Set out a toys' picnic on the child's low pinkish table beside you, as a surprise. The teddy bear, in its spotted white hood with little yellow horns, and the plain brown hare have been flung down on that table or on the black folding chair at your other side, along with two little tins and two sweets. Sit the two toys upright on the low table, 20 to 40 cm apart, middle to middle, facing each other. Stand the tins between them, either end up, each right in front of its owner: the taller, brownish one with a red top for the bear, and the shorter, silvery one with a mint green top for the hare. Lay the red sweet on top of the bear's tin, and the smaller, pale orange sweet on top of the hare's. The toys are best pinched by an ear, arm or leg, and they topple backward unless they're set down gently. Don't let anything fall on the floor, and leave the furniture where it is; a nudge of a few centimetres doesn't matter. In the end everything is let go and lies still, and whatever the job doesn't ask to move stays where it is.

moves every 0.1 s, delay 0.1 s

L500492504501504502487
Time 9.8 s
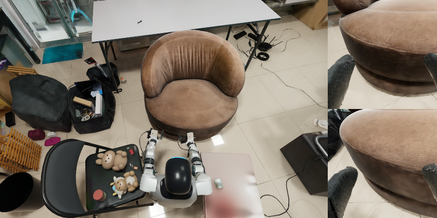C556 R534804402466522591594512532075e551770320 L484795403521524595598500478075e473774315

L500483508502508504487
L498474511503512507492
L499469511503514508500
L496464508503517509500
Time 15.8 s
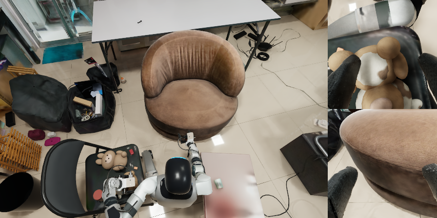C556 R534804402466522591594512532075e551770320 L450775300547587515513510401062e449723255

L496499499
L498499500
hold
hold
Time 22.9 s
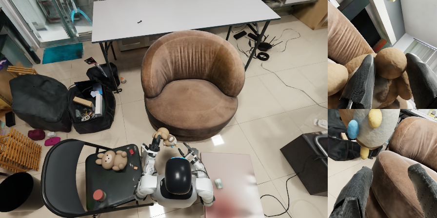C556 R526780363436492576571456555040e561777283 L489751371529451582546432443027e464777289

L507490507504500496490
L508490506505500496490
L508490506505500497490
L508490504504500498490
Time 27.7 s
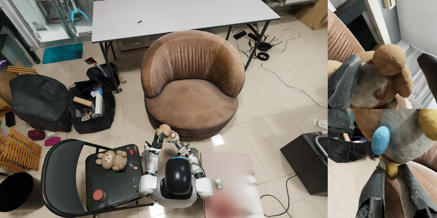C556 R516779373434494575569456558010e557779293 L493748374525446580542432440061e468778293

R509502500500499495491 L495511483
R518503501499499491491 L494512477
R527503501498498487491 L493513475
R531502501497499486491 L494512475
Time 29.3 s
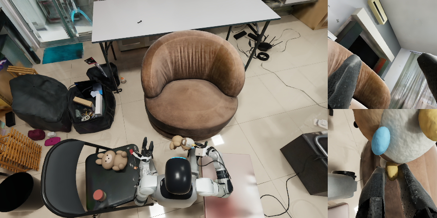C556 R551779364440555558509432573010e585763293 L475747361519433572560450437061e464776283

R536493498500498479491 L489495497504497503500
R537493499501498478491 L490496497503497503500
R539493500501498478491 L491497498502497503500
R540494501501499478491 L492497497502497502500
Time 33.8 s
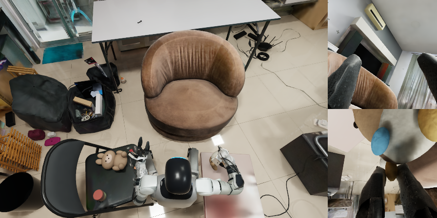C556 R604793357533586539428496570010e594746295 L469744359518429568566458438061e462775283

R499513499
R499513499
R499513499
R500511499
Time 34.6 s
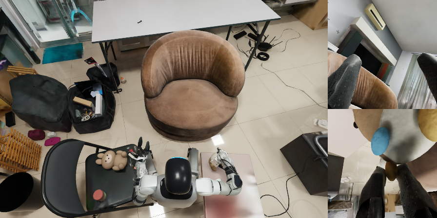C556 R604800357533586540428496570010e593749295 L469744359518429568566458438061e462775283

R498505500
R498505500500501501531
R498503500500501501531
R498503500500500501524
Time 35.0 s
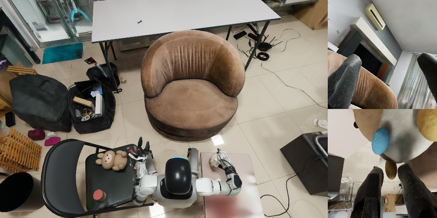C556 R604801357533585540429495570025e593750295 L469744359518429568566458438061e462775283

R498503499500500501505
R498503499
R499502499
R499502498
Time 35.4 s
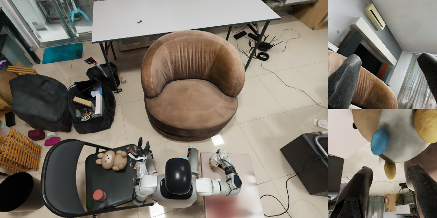C556 R604801357533585540429495570040e593750295 L469744359518429568566458438061e462775283

R499502499
hold
hold
hold
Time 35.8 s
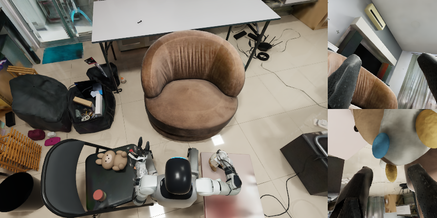C556 R604801357533586540429495570040e593750294 L469744359518429568566458438061e462775283

hold
R497491497
R494483493
R489475489501501502500
R486471488502502504500
R486479489503506510500
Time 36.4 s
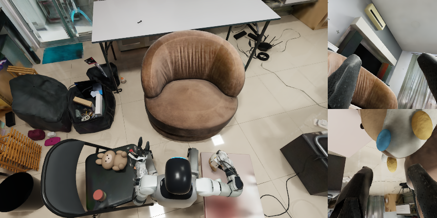C556 R602796354534586539429495571040e594748292 L469744359518429568566458438061e462775283

R487488491504509515500
R491496493505512518535
R493498493505513519535
R495498494505515519523
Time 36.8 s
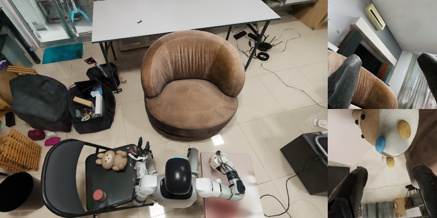C556 R599793350525589539439483577060e594747287 L469744359518429568566458438061e462775283

R497497494506515519505
R499497493506516518500
R501497493506516517500
R502497493506517517500
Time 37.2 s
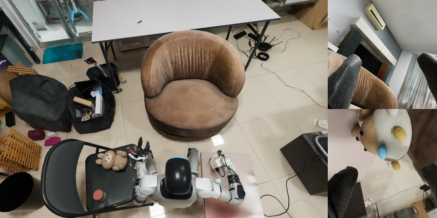C556 R598794347514590541459467585074e593749282 L469744359518429568566458438061e462775283

R503499491506517517500
R503501488506517518500
R503503486505517517500
R503505483505517517500
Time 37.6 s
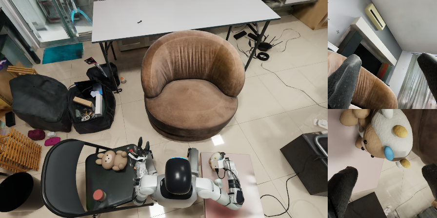C556 R599795343506589546485456588074e590751276 L469744359518429568566458438061e462775283

R504508480505517516500
R502511475505518516500
R501513473504518516500
R497515469504518515500
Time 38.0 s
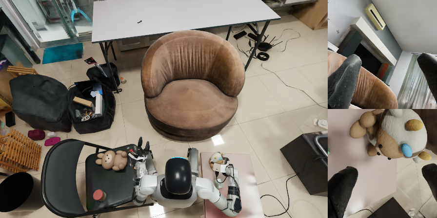C556 R599798335500587550512450586074e585755268 L469744359518429568566458438061e462775283

R494516467504516514500
R494512475503512510500
R493512476503512510500
R492515473503514512500
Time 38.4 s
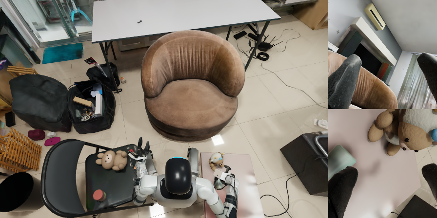C556 R598804325498584554536450579074e578757260 L469744359518429568566458438061e462775283

R492513477502511510500
R495513480502511510500
R495516478503514512500
R495521473503518515500
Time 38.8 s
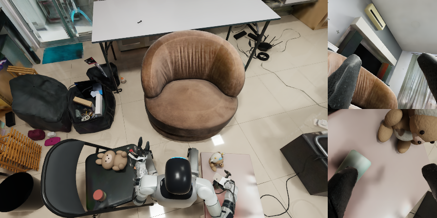C556 R596809318498582557552452571074e572758256 L469744359518429568566458438061e462775283

R496521475504518516500
R497521478504518516500
R497522479504519516500
R497515486503513511500
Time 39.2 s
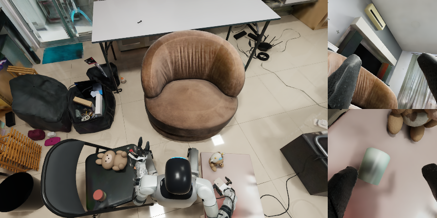C556 R595816311497578562573459555074e566760254 L469744359518429568566458438061e462775283

R498513488503512509500
R499512489503511508500
R499514488503513509500
R499509491502508506500
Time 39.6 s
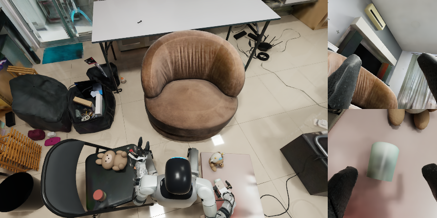C556 R595821308499575566584464541074e564762255 L469744359518429568566458438061e462775283

R499507492502507505500
R500506493502507505500
R501507493503508505500
R501507492503508505500
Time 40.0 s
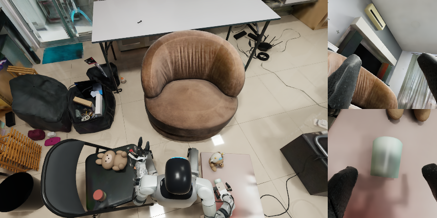C556 R595824307501574568589468534074e563763256 L469744359518429568566458438061e462775283

R501507491502508504500
R501507491502508504500
R500504493501506503500
R499502494501503503500
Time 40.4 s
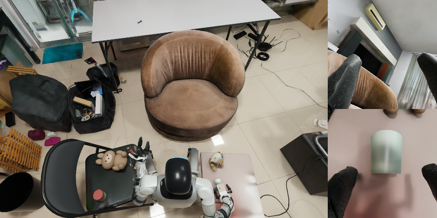C556 R596826306504572569592470526074e563764257 L469744359518429568566458438061e462775283

R499500496
R499500495
R499499496
R499499496
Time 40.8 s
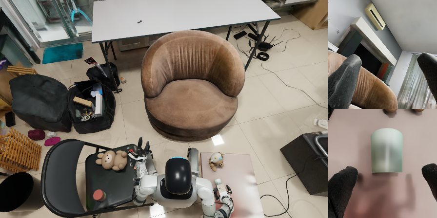C556 R596827305504571570593471524074e563765257 L469744359518429568566458438061e462775283

R499500496
R498500498
R499500498
hold
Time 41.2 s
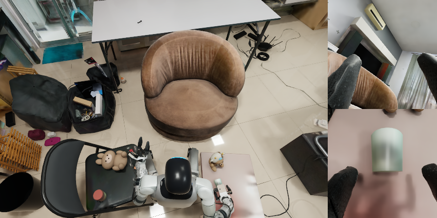C556 R596826305504571570593472524074e563765257 L469744359518429568566458438061e462775283

hold
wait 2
R500508507
R500514514502500500500
R500515513
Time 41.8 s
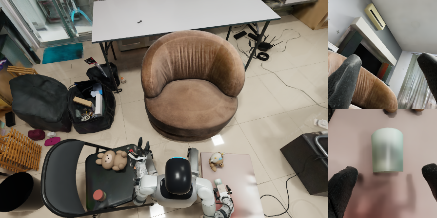C556 R596827306504570571593472523074e563765258 L469744359518429568566458438061e462775283

R498514509
R498512508
R499512509
R499510507500498500500
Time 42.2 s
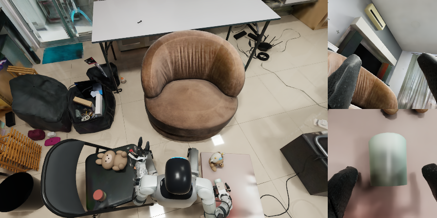C556 R596831310504570572593472522074e565768262 L469744359518429568566458438061e462775283

R499508506
R498507506
R498507506
R498508507
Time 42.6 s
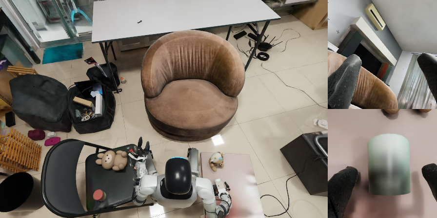C556 R596834312504569572593472522074e566769266 L469744359518429568566458438061e462775283

R498507506
R498505504500499500460
R498502502500499500460
R498501503500499499460
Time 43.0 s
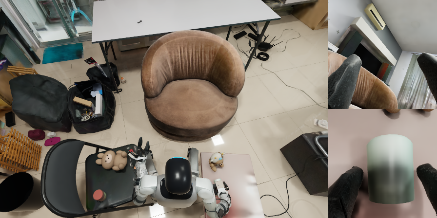C556 R596836313504569572593472522055e567770268 L469744359518429568566458438061e462775283

R498501503500498499460
R498501503500499499460
R498501502500499500460
R499501501
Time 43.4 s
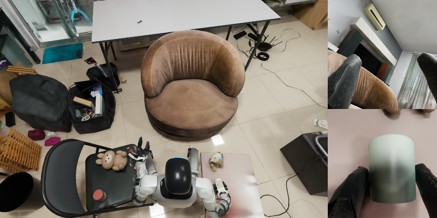C556 R596836314504569572593471523049e567770268 L469744359518429568566458438061e462775283

hold
hold
hold
hold
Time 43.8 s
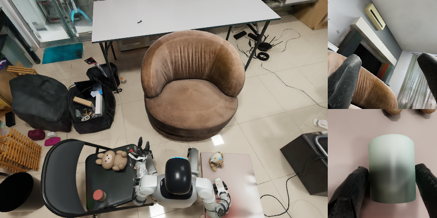C556 R596836314504569572593471523049e567770268 L469744359518429568566458438061e461775283

R500497500 L495504496497498502500
R500493500 L489507493494496505500
R501486500 L485508489491495508500
R501482501 L483507487490495509500
R510477503499500497490 L483508485488495511500
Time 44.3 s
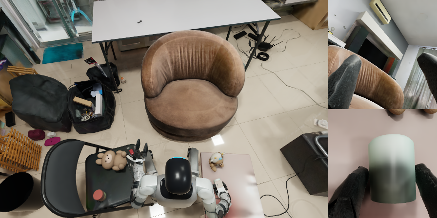C556 R595834313502571570593472525049e566769265 L465747357520436575572457445061e459772277

R517474504495498494490 L482508484488494512500
R527473504490495491490 L482508483487494513500
R534473504486494489490 L482507482486495513500
R533476502484494487490 L483507482485496514500
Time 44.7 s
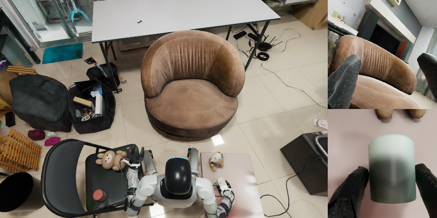C556 R601827313504577564589469532049e568766262 L459751351523453585581461456061e454764268

R529480499483494486490 L483507482486496514500
R522485499484493485490 L482506482486495513500
R518488500485491485490 L481506482486495513500
R512493500486490485490 L480505482486496512500
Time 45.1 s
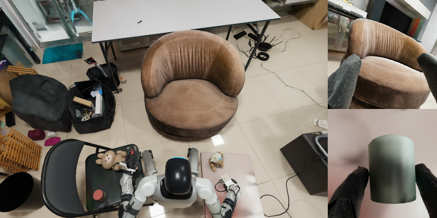C556 R610821313510587548581465547049e574762262 L454755344526474593588468466061e452753259

R511494500487489484490 L478505481487496512500
R508496501488488483490 L476504479488495512500
R507496504489487483490 L473503478488495512500
R506497504490486483490 L471504478488494511500
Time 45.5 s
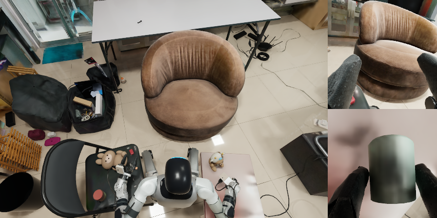C556 R612821312520592534567462564049e577760263 L447757337525493597594476474061e451742254

R506497505491486483490 L471505479489494511500
R506498504491485483490 L473507480490494510500
R507499503491486482490 L474509481489495510500
R508500501491486482490 L476512482489495510500
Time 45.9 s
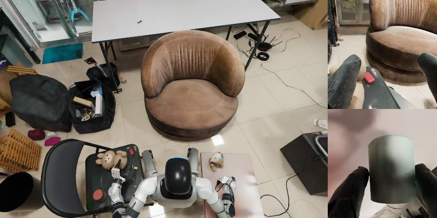C556 R613821312530592526548462579049e579760264 L440760331520508598597484481061e452735252

R508500500491486482490 L478514482489496510500
R509500500490486482490 L480515483490496510500
R510500499490486482490 L481516483490496509500
R511500497490486482490 L483516484491496508500
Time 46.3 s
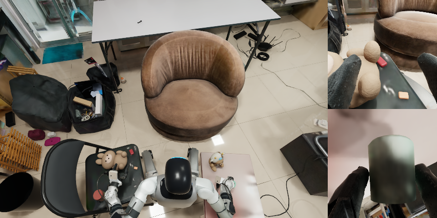C556 R615823311543588520527466590049e579760265 L434765326516521597599491486061e452733251

R511499497490485483490 L484517485491497508500
R510499498490485483490 L486517486491497507500
R509498499492486484490 L488516487492497506500
R507498500494490488490 L490511490494498504500
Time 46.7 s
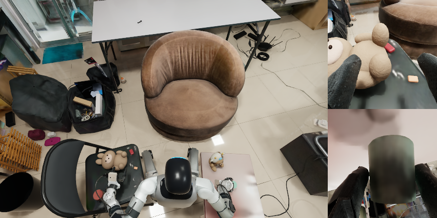C556 R618824309555582517506476597049e580760266 L431770322513530594599497488061e452733251

R507497501495490489490 L491510491495498504500
R507497501495490490490 L491509491496498503500
R507497501495490489490 L492509492496498503500
R505497502497493492490 L492505493497498503500
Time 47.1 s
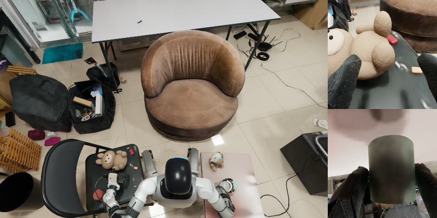C556 R619824308562577517492484598049e580760267 L429774321512535593599499488061e452733252

R505497502496491491490 L492505492496498503500
R504498502494488489490 L492506492496498503500
R504498502495489490490 L492505493497498503500
R503497503495488489490 L493504493497498503500
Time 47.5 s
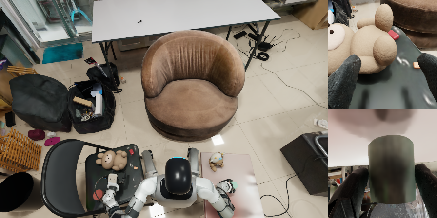C556 R620824308566572519480492598049e580760267 L429776320511537592599500488061e452734252

R503497503494486488490 L493503494498498503500
R503497503496489491490 L493502494498498502500
R503497503498494495490 L493501494498497502500
R503497503500498498490 L494501495498498501500
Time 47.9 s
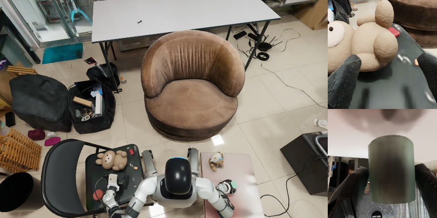C556 R620824308570567524468500595049e580761268 L429777320511538592599501488061e452734252

R503497502 L494500495
R503497502 L494500495
R503497502 L495500496
R502498501 L496499498
